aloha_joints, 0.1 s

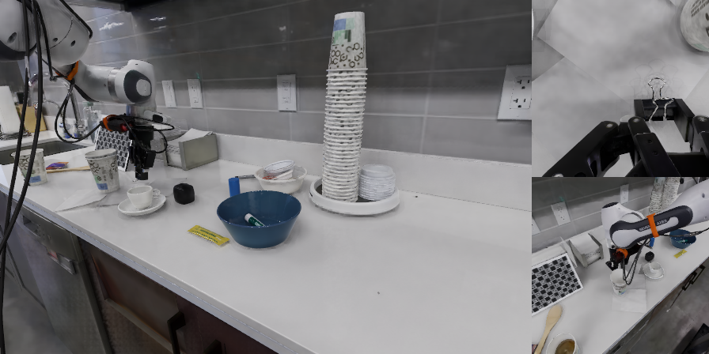R joints 15 47 14 -74 -5 110 33, 623 315 37, -19 2 -98, 8 100 0, 32. Camera 140 -564 334, 75 57 -34, 59 -80 -5
[0.266, 0.818, 0.240, -1.294, -0.089, 1.919, 0.576, 0.37]

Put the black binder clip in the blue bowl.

[0.219, 0.676, 0.245, -1.333, -0.054, 1.808, 0.574, 0.00]
